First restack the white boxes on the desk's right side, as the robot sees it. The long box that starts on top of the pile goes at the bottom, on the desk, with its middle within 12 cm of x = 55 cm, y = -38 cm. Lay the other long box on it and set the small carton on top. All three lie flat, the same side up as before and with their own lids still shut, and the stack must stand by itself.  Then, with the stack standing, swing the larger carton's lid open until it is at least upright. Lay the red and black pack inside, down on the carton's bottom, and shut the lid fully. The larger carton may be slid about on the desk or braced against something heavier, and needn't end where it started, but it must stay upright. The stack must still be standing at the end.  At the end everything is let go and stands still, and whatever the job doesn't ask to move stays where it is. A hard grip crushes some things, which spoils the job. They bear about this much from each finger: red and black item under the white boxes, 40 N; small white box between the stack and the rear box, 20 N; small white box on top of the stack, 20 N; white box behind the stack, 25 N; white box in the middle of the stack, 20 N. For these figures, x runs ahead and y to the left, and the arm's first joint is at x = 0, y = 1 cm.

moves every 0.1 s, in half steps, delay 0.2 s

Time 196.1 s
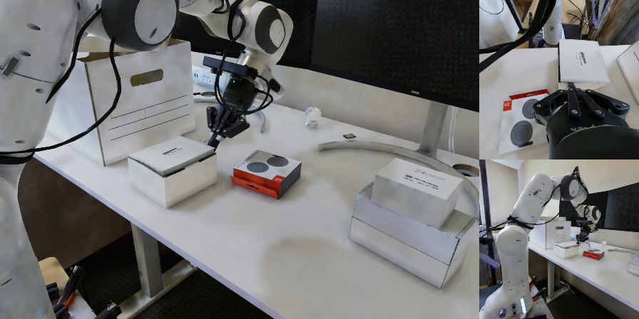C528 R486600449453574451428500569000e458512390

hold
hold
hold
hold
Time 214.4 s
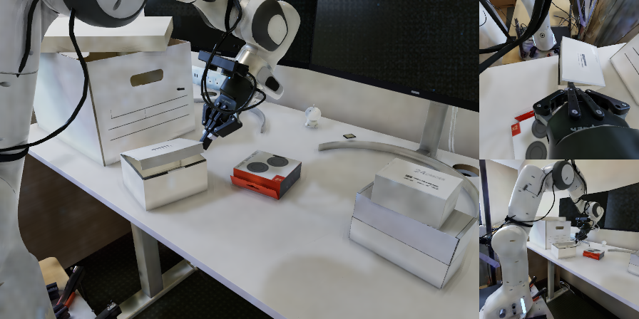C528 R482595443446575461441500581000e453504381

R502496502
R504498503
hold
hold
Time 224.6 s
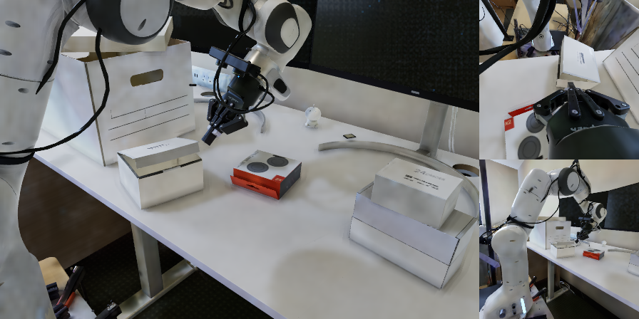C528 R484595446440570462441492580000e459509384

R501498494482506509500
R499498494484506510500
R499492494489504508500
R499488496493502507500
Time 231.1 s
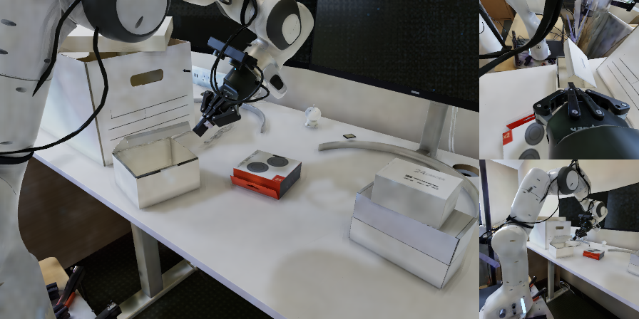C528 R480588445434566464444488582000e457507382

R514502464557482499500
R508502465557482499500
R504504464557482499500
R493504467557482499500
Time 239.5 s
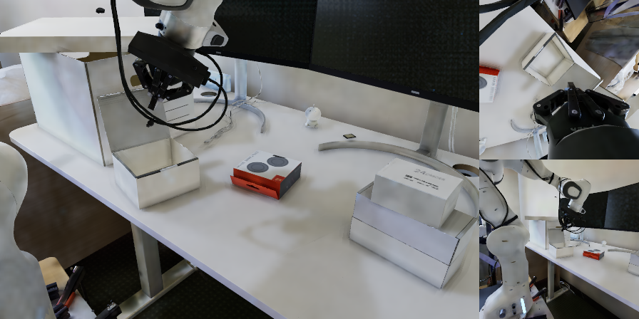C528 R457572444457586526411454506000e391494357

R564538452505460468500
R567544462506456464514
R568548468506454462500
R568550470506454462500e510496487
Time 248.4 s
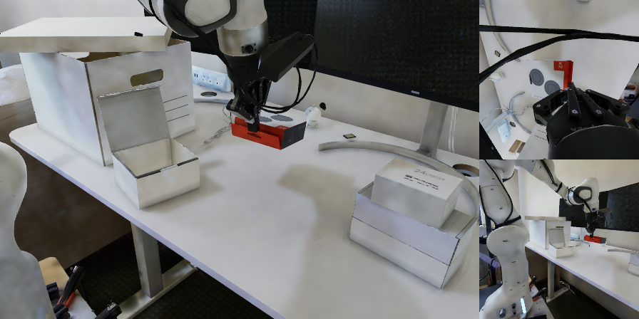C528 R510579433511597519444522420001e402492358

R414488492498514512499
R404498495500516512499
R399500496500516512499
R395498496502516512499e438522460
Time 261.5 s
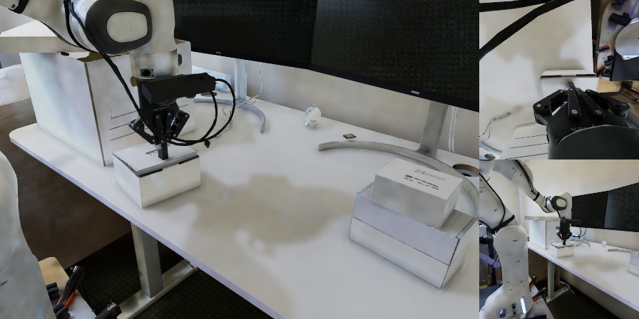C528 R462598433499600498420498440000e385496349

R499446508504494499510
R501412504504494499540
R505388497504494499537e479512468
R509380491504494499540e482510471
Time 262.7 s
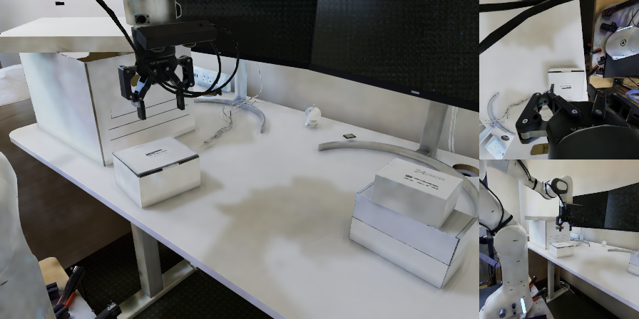C528 R464574432501600500420501440084e381499345

R495504505502494502500
R497504504
R499502504
hold
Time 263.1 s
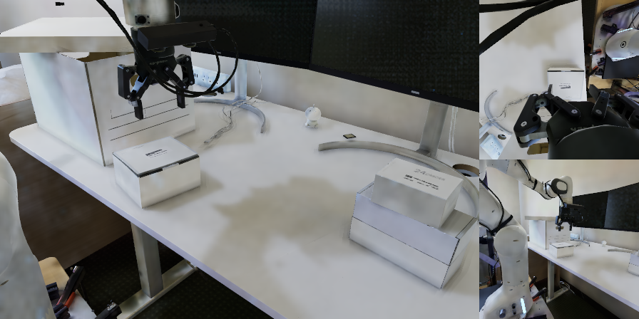C528 R464574432500600500422500438088e381499345

hold
hold
hold
hold
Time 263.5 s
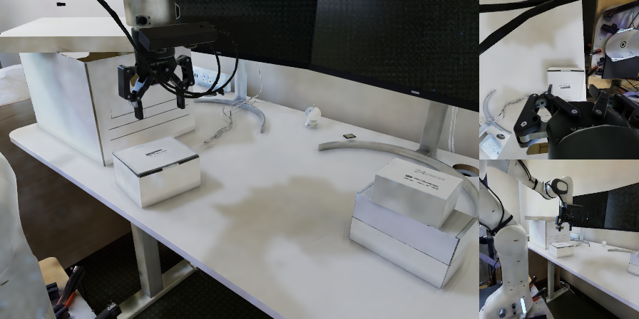C528 R464574432500600500422500437088e382498345

R499530504
R499560506
R499578506
R497596504
R497598504
R495594503
R495568503
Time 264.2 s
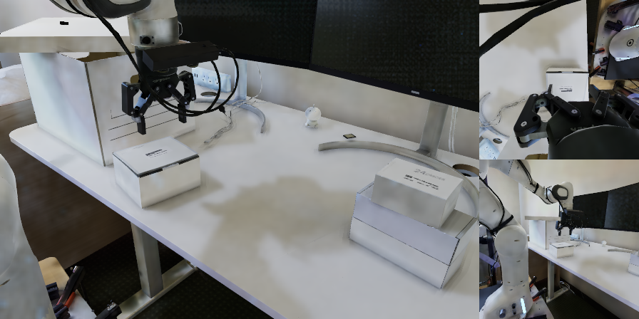C528 R464584433499600500422499437088e384497346

R497556504
R497548504
R499546504
R498544502
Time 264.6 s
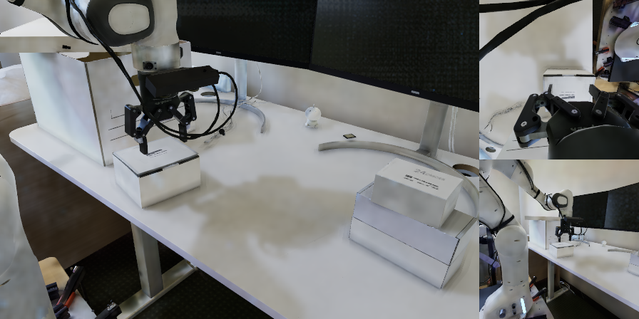C528 R464594433498600500422499437088e386496347

R498534502
R498530502
R498526502
R498524502
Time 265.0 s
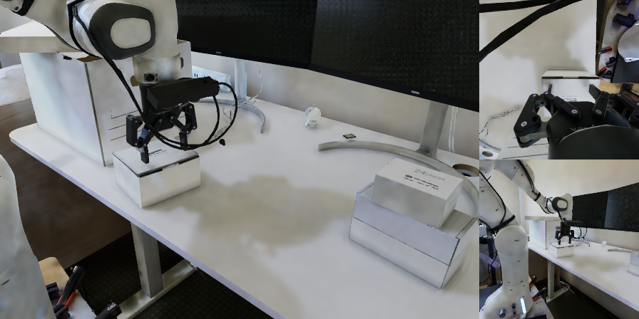C528 R464599433499600500423499437088e387496349

R498526502
R500528502
R500526502
R498522500
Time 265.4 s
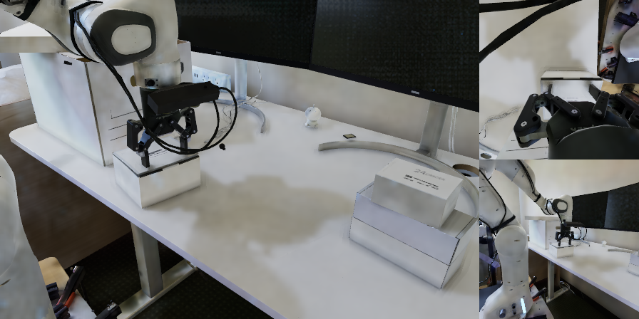C528 R463601433499600500423499437088e388495349

R498516500
R498514500
R498514500
R498514500
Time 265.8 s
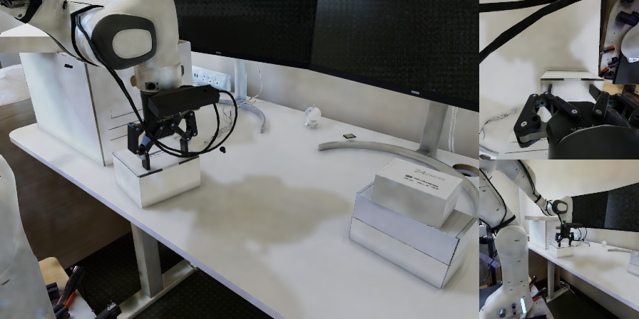C528 R464603433499600500423499437088e389495350

R496514497
R497514495
R497512495
R497512495
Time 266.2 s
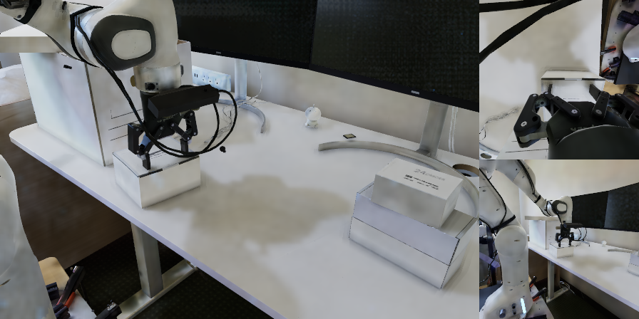C528 R464603434500600501423500437088e388495349

R497512495
R497512495
R497512495
R497512495
R497512495
R497512495
R497512495
R497512495
R497496495
R497480495
R497444495
R497406495
R497372495
R501352492
R504386488
R506426485496504499500
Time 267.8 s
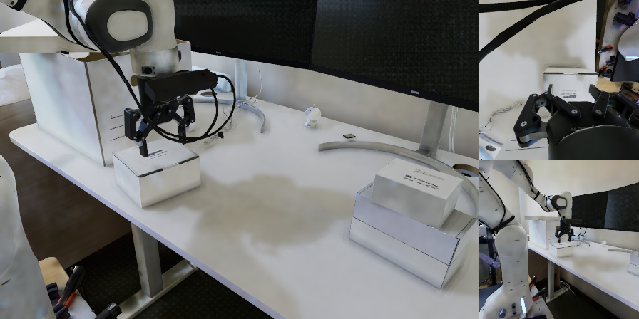C528 R463593435499600502423500437088e386496347

R507464481494504499500
R509482481492504499500
R509484481492504499500
R509484481492504499500
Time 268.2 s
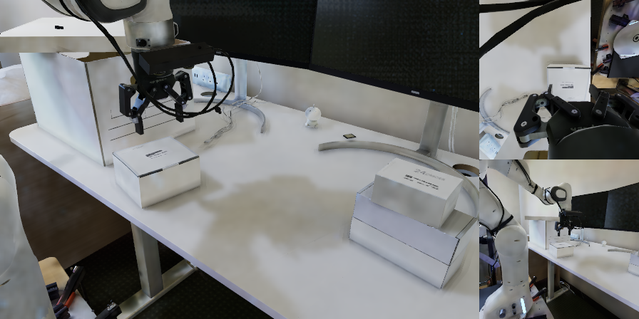C528 R462583436500600503423502437088e383498345

R508484487494504499500
R505488493
R502492498
hold
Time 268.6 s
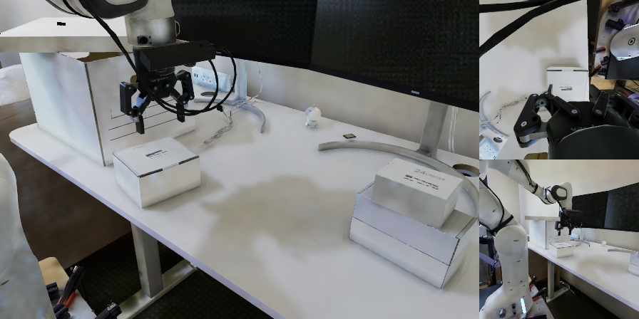C528 R463582433500600500422500437088e382498346

hold
hold
hold
hold
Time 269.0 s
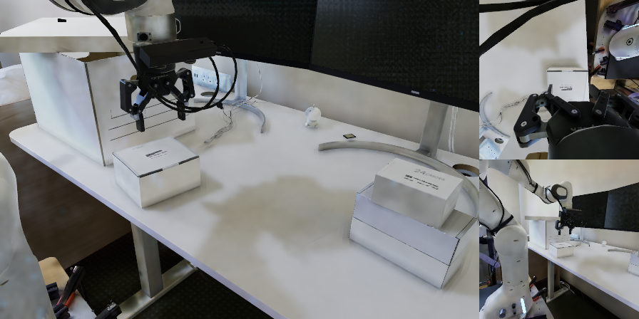C528 R463581433500600500421500438088e382498346

hold
hold
hold
hold
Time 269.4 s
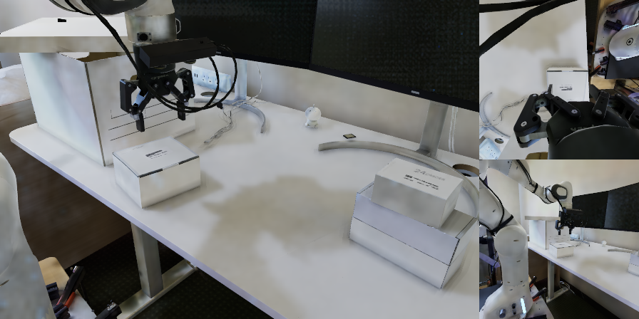C528 R463581433500600500421500438088e382498346

hold
hold
hold
hold
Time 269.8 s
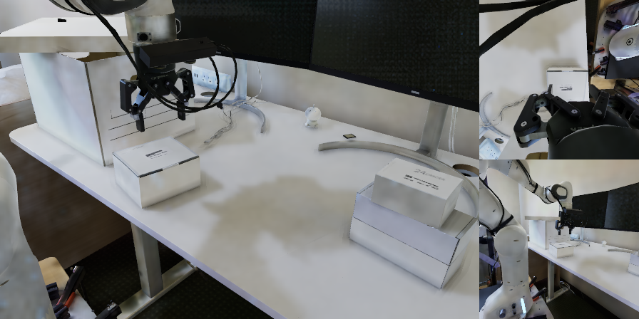C528 R463581433500600500421500438088e382498346

hold
hold
hold
hold
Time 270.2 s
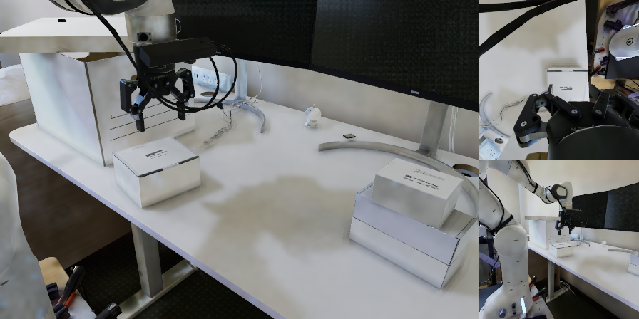C528 R463581433500600500421500438088e382498346

done
